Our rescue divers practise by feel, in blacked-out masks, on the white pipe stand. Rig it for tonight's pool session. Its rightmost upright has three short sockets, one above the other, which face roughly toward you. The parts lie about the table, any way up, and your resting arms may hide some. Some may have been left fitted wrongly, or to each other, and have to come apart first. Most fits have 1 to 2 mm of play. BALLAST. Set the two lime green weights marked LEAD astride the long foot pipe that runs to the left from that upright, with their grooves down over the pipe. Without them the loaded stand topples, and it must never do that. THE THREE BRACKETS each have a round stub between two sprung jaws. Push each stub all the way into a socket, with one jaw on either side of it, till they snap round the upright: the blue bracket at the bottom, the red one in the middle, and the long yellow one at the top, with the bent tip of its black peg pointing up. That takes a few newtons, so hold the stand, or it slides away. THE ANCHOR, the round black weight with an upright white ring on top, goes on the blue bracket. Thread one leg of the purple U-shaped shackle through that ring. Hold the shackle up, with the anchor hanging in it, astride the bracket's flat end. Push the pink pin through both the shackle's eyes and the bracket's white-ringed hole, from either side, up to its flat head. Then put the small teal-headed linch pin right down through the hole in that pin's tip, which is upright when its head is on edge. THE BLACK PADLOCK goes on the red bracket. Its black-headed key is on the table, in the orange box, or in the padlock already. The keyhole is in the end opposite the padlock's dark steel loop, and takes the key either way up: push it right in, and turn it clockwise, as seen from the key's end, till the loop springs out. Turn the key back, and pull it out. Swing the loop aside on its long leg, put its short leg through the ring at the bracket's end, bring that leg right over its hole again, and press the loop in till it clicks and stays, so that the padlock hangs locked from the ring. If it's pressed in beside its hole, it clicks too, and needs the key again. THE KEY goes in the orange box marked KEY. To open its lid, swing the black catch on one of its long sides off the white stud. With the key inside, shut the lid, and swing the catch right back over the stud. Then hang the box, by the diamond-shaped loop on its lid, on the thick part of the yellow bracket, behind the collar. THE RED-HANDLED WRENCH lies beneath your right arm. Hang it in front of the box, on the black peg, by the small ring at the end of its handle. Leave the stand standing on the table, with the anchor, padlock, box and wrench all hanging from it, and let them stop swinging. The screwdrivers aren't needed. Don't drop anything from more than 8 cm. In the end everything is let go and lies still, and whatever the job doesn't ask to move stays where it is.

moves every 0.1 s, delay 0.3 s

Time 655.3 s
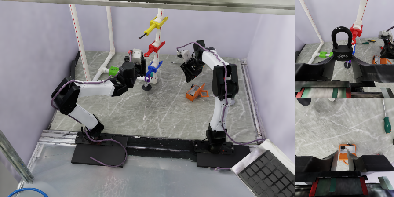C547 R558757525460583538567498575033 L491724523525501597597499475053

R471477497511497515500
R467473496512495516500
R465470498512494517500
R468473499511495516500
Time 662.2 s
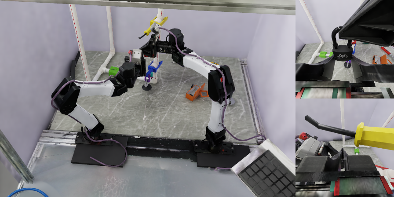C547 R489703520403502525525501597008 L491724523525501597597499475053

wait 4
R501500501 L501500499500508500490
R502501502500499498493 L501501498501516500490
R502501502 L502501496501523500490
R502500501 L502500494501527501490
R502498502 L503498494501529501490
R503498502 L503498493501529501490
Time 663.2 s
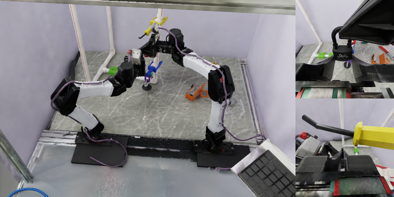C547 R489704521404503527527501596008 L491724524535501594594499465053

R503499501 L503500493501530502490
R504499500 L503500492500530502490
R504499500 L503500491500530502490
R504499500500497499493 L503500491500530502490
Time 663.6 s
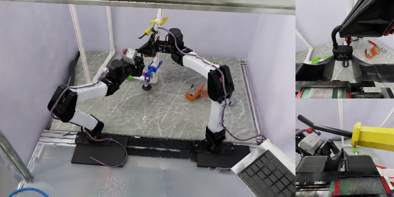C547 R489703522404503528528500596008 L492724523559500581581499441053

R504499501501497499493 L503500492500530502490
R505498502 L503499494501530502490
R507494504502497501493 L505495497501528501490
R508491505503497501493 L507492500502526500490
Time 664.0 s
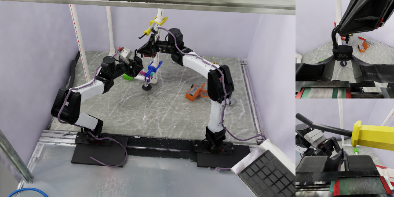C547 R489705522404504527527502596008 L491726521579501562562498421053

R508490506503497501493 L508491502502523500490
R508490506504496501493 L507491503502522500490
R507490505504495501493 L506492503502521500490
R507490505504495502493 L506492503502522500490
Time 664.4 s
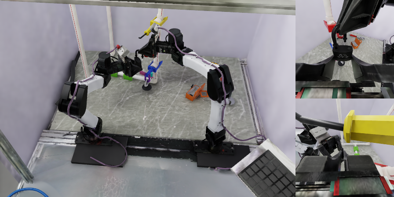C547 R490706524405505529529503596008 L492726522591502541541497409053

R506491505504494502493 L506493503503516500490
R506491504504494502493 L507493503503511500490
R505491504504494501493 L506493503502505500490
R506492506504495501493 L507493507502503501490
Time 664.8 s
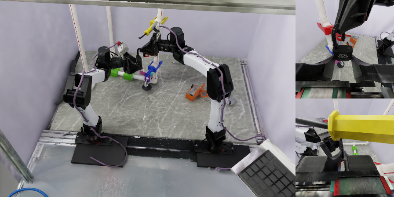C547 R492706527405505530530503595008 L494726523597501523523496403053

R507492508504496501493 L508494509
R507493508504497502493 L508494509
R506493507504498502493 L506495508
R505493505504498501493 L505495507
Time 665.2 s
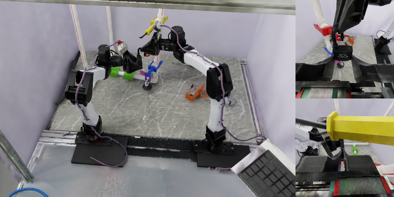C547 R493705527404505527527503596008 L494726524598501519519497402053

R504493505504498501493 L505495506
R504493505504498501493 L505495506
R504493505504498502493 L505495506
R504494504503499501493 L504495506
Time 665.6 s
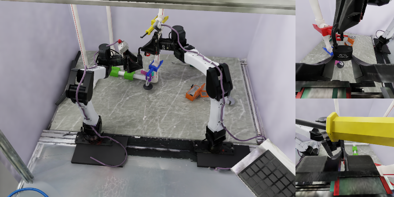C547 R493705528404505526527503596008 L495726524598501518518497402053

R502495503503499501493 L503497504
R500496502 L501498503
R499498501
R499498500
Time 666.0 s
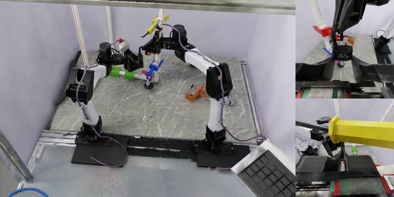C547 R494704529403504525525502597008 L496725525598501518518498402053

hold
hold
hold
hold
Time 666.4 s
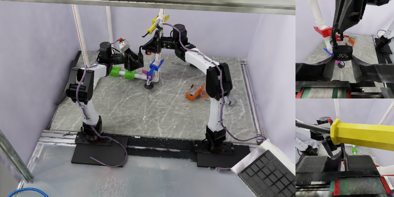C547 R495704529403504525525501597008 L496725526598501519519499402053

R500497498500502499493 L501498498499503499490
R500494496499504497493 L502496497500506499490
R501492496499506497493 L502494497500508499490
R501490496499508497493 L501491496500510499490
R501493495498508498493 L500494496499513499490
R502495494497509498493 L500497493498516500490
R502497494497509498493 L501499491498519500490
R501499493497508498493 L501500490498520500490
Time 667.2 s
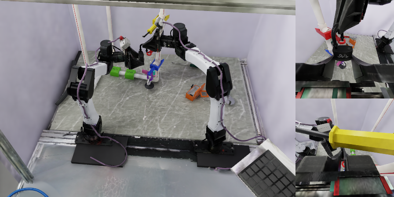C547 R495702532405504531531499595008 L497723529598501517517501402053

R502501493496505498493 L501502489497517500490
R502503493496503498493 L501504488497514500490
R503504492496501498493 L501504487497511500490
R503504493496500499493 L501504489497510500490
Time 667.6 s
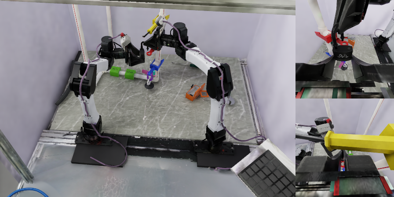C547 R497701534408504540540498592008 L498722532600500508508502400053

R505504495496500499493 L502504491497509500490
R504504494496499499493 L502504491497509500490
R503504493496499499493 L501504490497507500490
R502504492496499499493 L499504489497507500490
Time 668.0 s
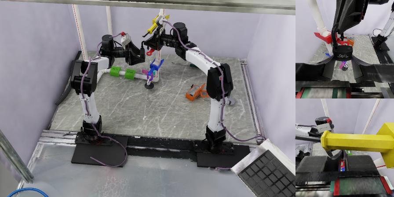C547 R497701535409504541541498591008 L499722532600500505505502400053

R501504492496499499493 L499504488497507500490
R501503492496499499493 L499504488497507500490
R501504492496499499493 L499504488497507500490
R501503492496499499493 L499504488497506500490
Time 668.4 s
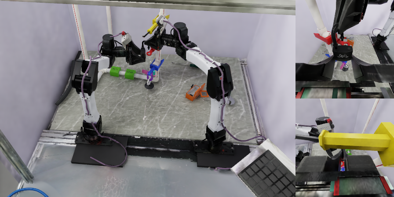C547 R498701536409504542541498591008 L499722533600500504504502400053

R501503492497499499493 L498503489497506501490
R501502493497499499493 L498503490498505501490
R501502495 L498503493499503501490
R500502497 L499503496
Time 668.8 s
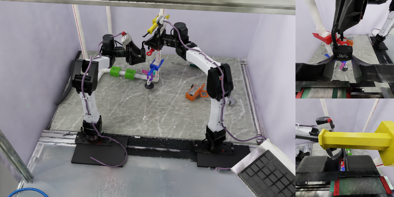C547 R498701535409505541541499591008 L499722531600500501501501400053

L499502498
hold
hold
hold
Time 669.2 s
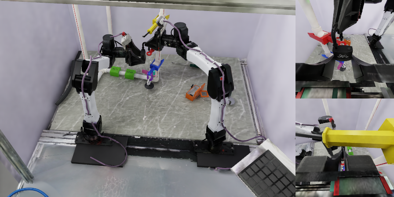C547 R498702533408507540540501592008 L499723529600500497497499400053

R499498500
R499497500
R499497500
R500497501 L500498501
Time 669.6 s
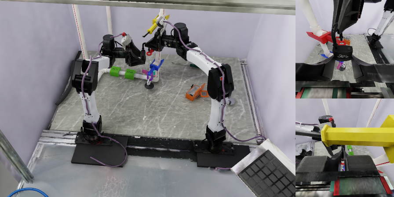C547 R498703533409508540540501592008 L499723529600501497497498400053

R500497501
R500497501
R500497501
R499501500 L500502501
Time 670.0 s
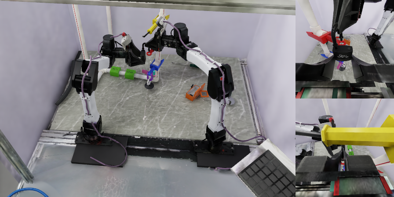C547 R498703533409508540540501592008 L499723529600501497497498400053

R499504500500500499493 L500505500
R498507499 L500508500
R499508499 L500508500
R499509500 L500510500
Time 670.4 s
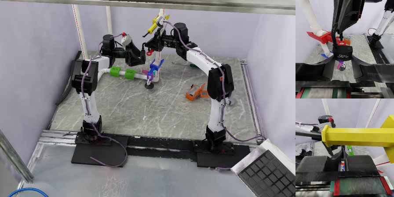C547 R498703533409508540540501592008 L499723529600501498498498400053

R499509500 L501510501501501500490
R499507500 L501508502
R499505501 L501506502
R500503501 L501505503
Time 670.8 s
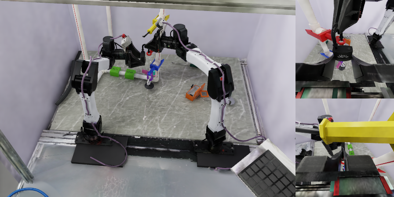C547 R498705533409509540540502592008 L499726529600501498499498400053

R500504501 L501504503
R500503502 L501504502
R499503501 L501504502
R500503502 L501504502
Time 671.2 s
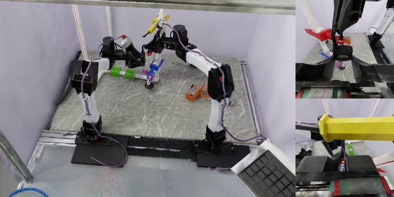C547 R498705532409509540540501591008 L499726529600501498499499400053

R500503502 L501504502
R500503501 L501504502
R499502501 L500503501
R499502500 L500503500
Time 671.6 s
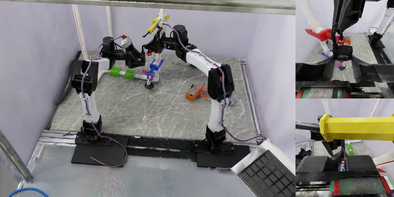C547 R498705533409508540541500591008 L499726529600501499499500400053

hold
hold
hold
hold
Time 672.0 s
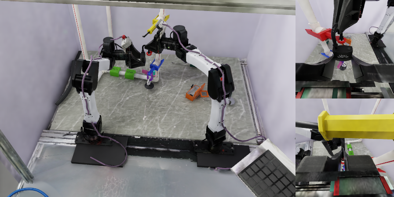C547 R498706533409508541541500591008 L499726530600501498498501400053

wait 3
R501503501498499499493 L500504499
R502506502 L501506499
R502508503497500499493 L501508499
R502510503 L500510500
R502512502 L500512499
R502511502 L500512499
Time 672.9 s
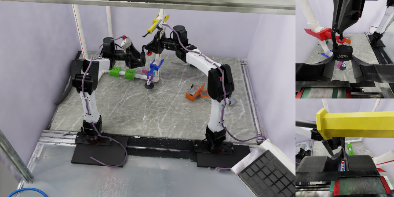C547 R498706533409509541541500591008 L499727529600501497497500400053

R502507502 L500508500
R502503503 L500504501
R502501503 L500502501
R502501503 L500502501
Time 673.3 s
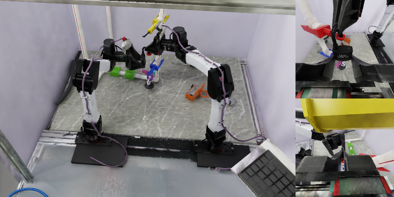C547 R498709533409511540541503591008 L499730529600501496496499400053

R502501503 L501502501
R502500503 L501501502
R502499503 L501500502
R501499503
R500499502
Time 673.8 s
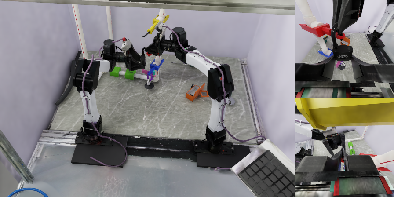C547 R498710532409511540541503591008 L499731529600501496496499400053

hold
hold
hold
hold
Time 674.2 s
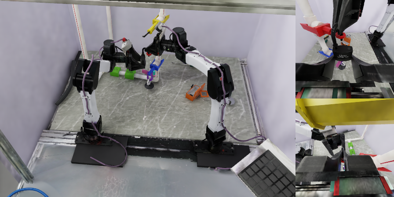C547 R498710533409511540541503591008 L499731529600501498498499400053

hold
R501498500500500499493 L502499500500493500490
R501498500499500499493 L503499500500486500490
R501498500 L504499501499479500490
R501495499 L503496501500476500490
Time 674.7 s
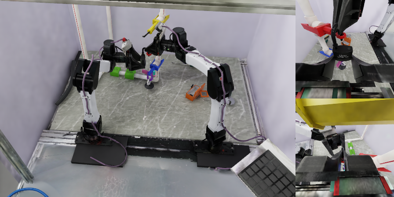C547 R498710533409511540541503591008 L499731529600501499499500400053

R501492500 L503493503501475499490
R501491500 L503492504501474499490
R501492500 L503492504502474499490
R501491501 L502492505502474499490
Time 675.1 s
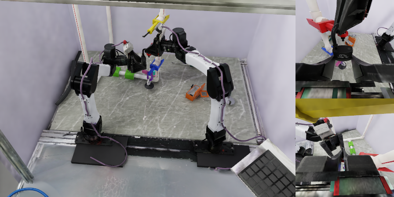C547 R498712533409512539540504592008 L500733530598502520520498402053

R501492501 L502491505502474498490
R501492501 L501492505502474498490
R501493501 L500493505502474499490
R500494500 L499493505502474499490
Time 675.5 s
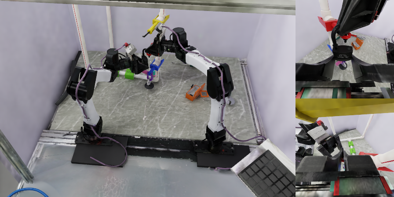C547 R499712533409513539540504592008 L501732532590503544544498410053

R500494500 L498493505502474499490
R500495500 L498494504502475499490
R500496499 L497495503502475499490
R500496499 L497495503502475499490
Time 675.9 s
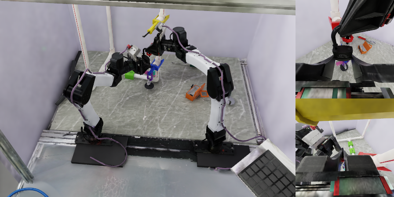C547 R499711533409513540540504591008 L502732534575502566566498425053

R500496499 L496495503502475499490
R500496499 L496495503502475500490
R500496501 L497495503502482500490
R501496502 L498495504502489500490
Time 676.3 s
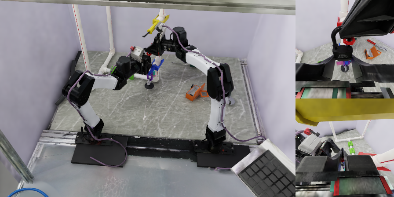C547 R499711533409513539540504592008 L502732535556502583583498444053

R502497503 L500495504501495500490
R502496503 L500495503
R502497503 L501495503
R502497503 L501495503
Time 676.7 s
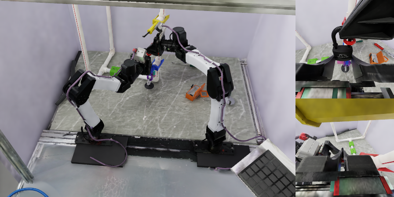C547 R498711532408513538539505592008 L501732535544501590590498456053

R502497503 L501495503
R502498502 L501496502
R501499501 L501497501
L501498500
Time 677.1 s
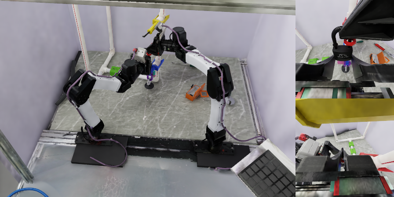C547 R498711533409512539540505592008 L501731535543501590590499457053

hold
hold
hold
R500505500499499498493 L501495500501500499490
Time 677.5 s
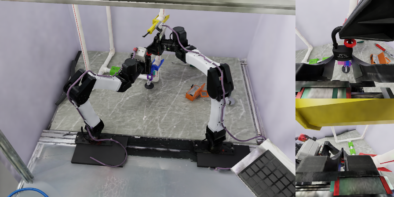C547 R498710533409512540540504591008 L501730536542501591591499458053

R500509500498499496493 L501490501503499498490
R500513500497499496493 L501485501504498497490
R500519500495499495493 L501481501504498497490
R500524500493499495493 L500479500504498496490
R500528500492499494493 L500476500505499495490
R500532499491499494493 L500472500506500494490
R500536498490499493493 L501469499507500493490
R500540498489499493493 L501465499508500493490
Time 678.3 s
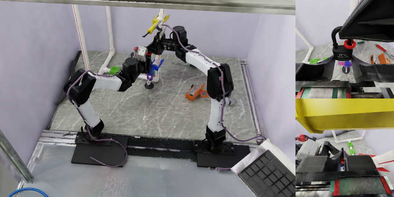C547 R498709533409512540541504591008 L501730536541501591591499459053

R500543498488499492493 L500461499508500492490
R501558497483499490493 L499448498512500488490
R502573494478499487493 L499435497515500485490
R502573494478499487493 L499435497516500485490
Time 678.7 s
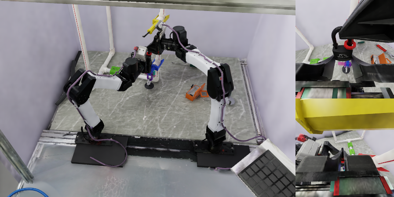C547 R498709534409512541541503591008 L501730536541502591591500459053

R502572494478499488493 L499436497515500485490
R503586493473499485493 L498425496518500482490
R503586493473499486493 L497427495518501482490
R503586492473499486493 L497427495518501482490
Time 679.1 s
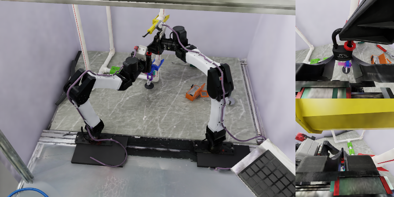C547 R499709534410512541541502591008 L501729536540502591591500460053

R503585492473499486493 L497428495518500482490
R503585492473499486493 L497428495518501483490
R503585492473499486493 L497428495518501483490
R503585492473499486493 L497430495517500483490
R503583492473499487493 L497435495516501484490
R503585492472500486493 L499437496516501483490
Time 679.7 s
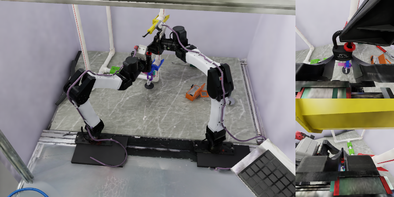C547 R499710534409512541541501591008 L501727536540500591591499460053

R504586493472500486493 L500439497516501483490
R505588494471501485493 L501442498516501483490
R505590495471501485493 L501445498515501483490
R505591494471501484493 L501446498515501483490
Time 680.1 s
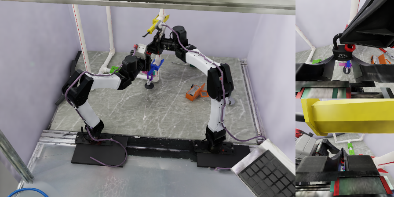C547 R498708533409510539540501592008 L500725536540500592592501460053

R505591494471501484493 L501446498515501483490
R500500500500500500493 L500500500500500500490
hold
R500503500
R500504500 L501499501502500498490
R500504500 L501498501503500497490
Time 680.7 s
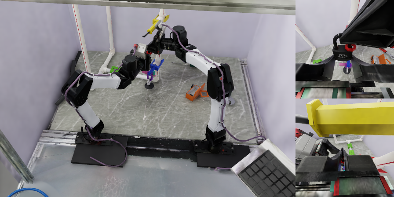C547 R498708533409510540540501592008 L500725536540503592592502460053

R500507500 L502503502503500497490
R500509500497500499493 L503506502503500496490
R500510500497500499493 L504508502503501496490
R501512500496499498493 L505511502503501495490
R501513499496499498493 L505514503503501495490
R501515499495499498493 L506516503503501495490
R501515499495499498493 L506517503503501495490
R501515499495499498493 L506518503503501495490
R501515499495499498493 L506519503503501495490
